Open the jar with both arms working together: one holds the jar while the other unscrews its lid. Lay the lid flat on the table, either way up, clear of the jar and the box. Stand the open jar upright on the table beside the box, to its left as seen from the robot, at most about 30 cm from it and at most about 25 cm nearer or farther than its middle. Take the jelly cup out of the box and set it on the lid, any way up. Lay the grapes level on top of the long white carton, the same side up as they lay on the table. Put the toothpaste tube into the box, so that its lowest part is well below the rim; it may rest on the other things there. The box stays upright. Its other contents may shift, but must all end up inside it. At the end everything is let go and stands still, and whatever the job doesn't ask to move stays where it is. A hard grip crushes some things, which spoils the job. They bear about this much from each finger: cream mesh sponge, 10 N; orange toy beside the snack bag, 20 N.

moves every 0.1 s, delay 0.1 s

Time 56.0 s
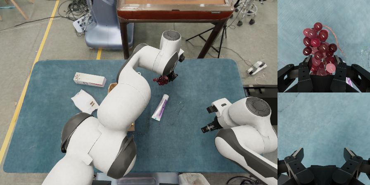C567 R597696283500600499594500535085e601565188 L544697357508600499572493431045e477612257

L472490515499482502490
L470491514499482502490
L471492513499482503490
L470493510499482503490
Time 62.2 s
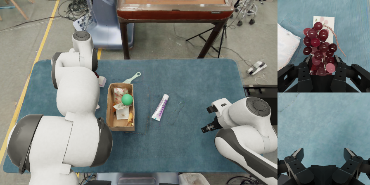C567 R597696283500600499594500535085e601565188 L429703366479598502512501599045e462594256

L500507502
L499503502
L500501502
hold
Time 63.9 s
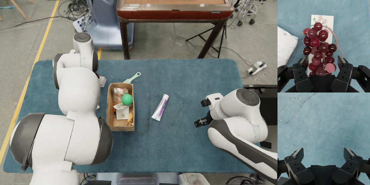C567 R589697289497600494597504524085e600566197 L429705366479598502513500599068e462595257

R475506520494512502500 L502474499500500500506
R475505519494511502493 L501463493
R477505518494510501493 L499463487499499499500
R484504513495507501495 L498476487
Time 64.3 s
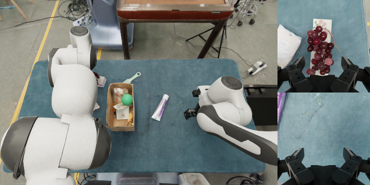C567 R578699297493599487600508506080e600569209 L429694366480598503512500599078e461591254

R482505515495508501500 L492489481500498498500
R478506517494511501500 L488497473500497497500
R471507521492511501500 L484499466500496495500
R471506521492511501500 L485497467500497495500
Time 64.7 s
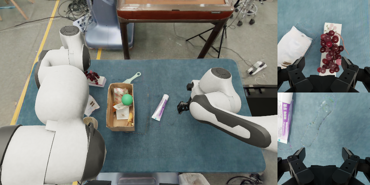C567 R567701305489597480599509489077e601575220 L425689355485599501508500600078e459582248

R474505521492511500490 L487498469500497496500
R475506520492511500490 L487501469501497496500
R473506521492511499492 L487500468501497495500
R475506520492510499500e488518530 L486499469500498495500
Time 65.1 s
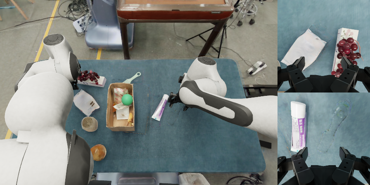C567 R555702313484595472596507472067e599581232 L418689343492600501503499600078e455574241

R486505511495506499500 L492499481
R488504510496505500500 L495500486500499498500
R488504508495506500500 L495501485500498498500
R485505511495506500500 L492500481500498498500
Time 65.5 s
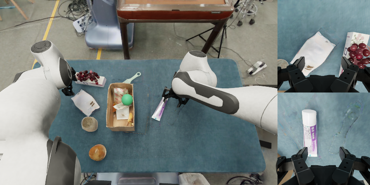C567 R550703318482593468593505464067e596585239 L415689336495600500501500600078e451570237

R488505509496504499500 L494498485500499498500
R492503505497503499500 L497499489
R495503504497503499500 L498501491500499499500
R495504504497503499500 L496500491
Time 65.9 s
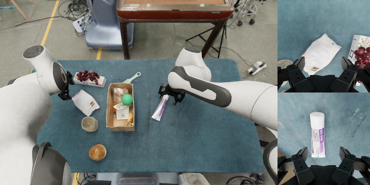C567 R545704322481592465590503457067e594590244 L413689331498600500499500600078e449567234

R494504504497502499500 L497499492
R495504504498502500500 L498499492500499499500
R495504503498502500500 L498500492
R496504502498502499500 L498500493
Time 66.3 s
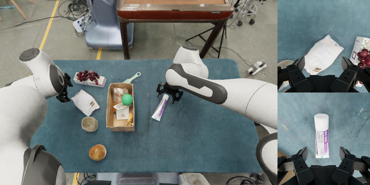C567 R543704323480591463589501455067e593592246 L411689328499600500497500600078e448566233

R498503501 L499500496
R499502500 L500500498
R501503498
R501503498
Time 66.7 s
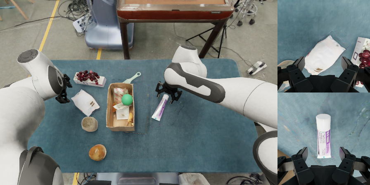C567 R542705324480591463589500454067e592592247 L411689327499600500497500600078e447565232

R501502499
R500502500
hold
hold
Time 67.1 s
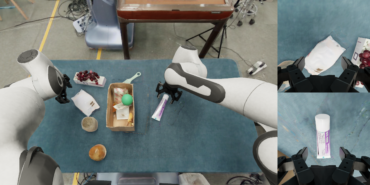C567 R542705324480590462589500454067e592593247 L411689327499600500497500600078e447565232

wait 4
R500510500
R500520501
R499518501
R499514502500499501500
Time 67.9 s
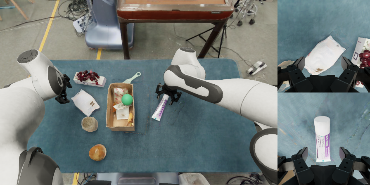C567 R542712323480590462589500454067e592596249 L411689327499600500497500600078e447565232

R501509502
R500513501
R500514500
R500507501
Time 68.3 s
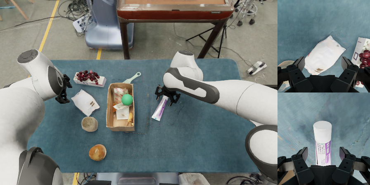C567 R542715324480590461589500455067e592599251 L411689327499600500497500600078e447565232

R500504501
R499505501
R499508501
R500508501
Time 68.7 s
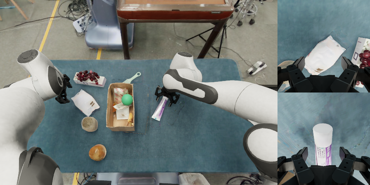C567 R542718324480590461589500455067e592600252 L411689327499600500497500600078e447565232

R501506501
R500503501501500500460
R499501501501500500460
R499500500500500500460
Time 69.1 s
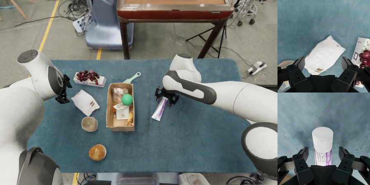C567 R542720324480590462589500455055e592601252 L411689327499600500497500600078e447565232

R500500499500500500460
R501500500500500500460
R501501499500500500463
R501501499500500500463
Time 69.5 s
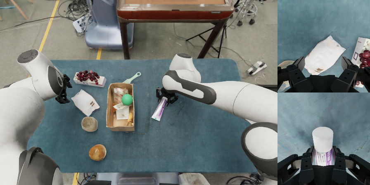C567 R542720324480590462589500455036e592601252 L411689327499600500497500600078e447565232

R501501499500500500463
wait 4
R500487499
R499473499
R490453497504497500490
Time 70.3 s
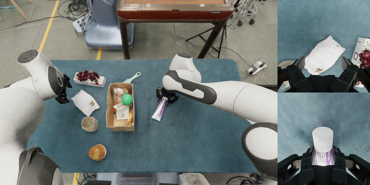C567 R542718324481590462589500455036e592599251 L411689327499600500497500600078e447565232

R482443495507494500490
R475444490509493500490
R473448491510493500490
R474450491511493500490e483460469
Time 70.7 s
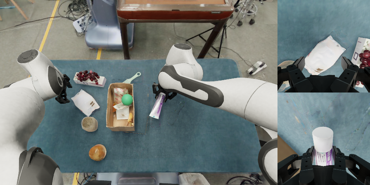C567 R534696323484594471593504463036e589585242 L411689327499600500497500600078e447565232

R473449490511492499490e479460467
R473447490511492499490
R473448491510492499490
R473453491510492499490
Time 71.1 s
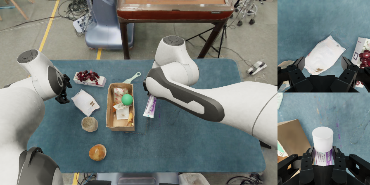C567 R522675320489598485597507476036e580570230 L411689327499600500497500600078e447565232

R470457491510492498490
R468469489509493498490
R470479490507494498490e474485477
R471490491507494499490e478490484
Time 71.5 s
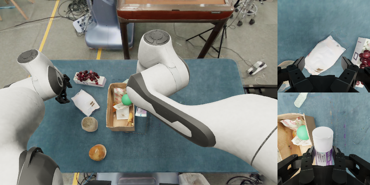C567 R508659316494600499599506489036e570561218 L411689327499600500497500600078e447565232

R469494491507494498490
R466499489506495498490
R468502491506495497490
R468504492507495498490
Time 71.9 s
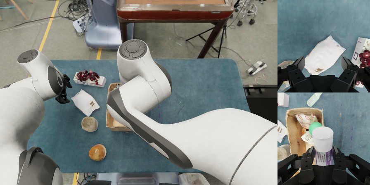C567 R496658312496600507600504497036e563558214 L411689327499600500497500600078e447565232

R468506492507496497490
R472513492510497498490
R477519493514497498490
R490529495518498500490
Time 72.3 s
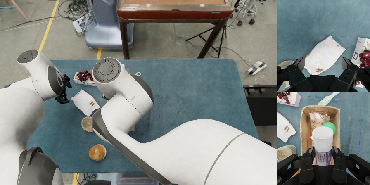C567 R484662309498598519600501504036e557558213 L411689327499600500497500600078e447565232

R497533495519500501490
R501533497518500501490
R500528498516500501490
R497517501510500501490
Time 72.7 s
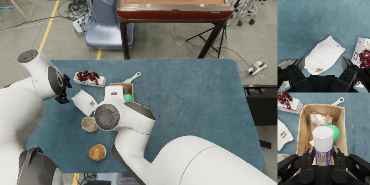C567 R483675306498590543600500505036e552558211 L411689327499600500497500600078e447565232

R498519499506500501490
R498521498504501500490
R498520497503500500490
R498515499
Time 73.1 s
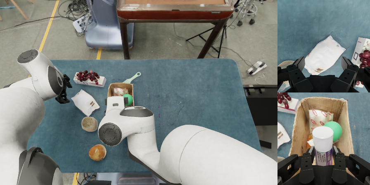C567 R483684305498587550600500505036e554560218 L411689327499600500497500600078e447565232

R498511501
R497513499
R497510500
R499506502
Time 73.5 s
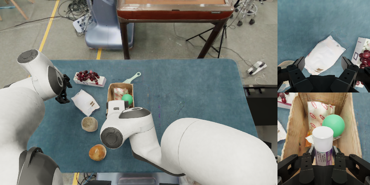C567 R483690304498586550600500505036e556563224 L411689327499600500497500600078e447565232

R499502501
R498503500
R498504501
R498507501
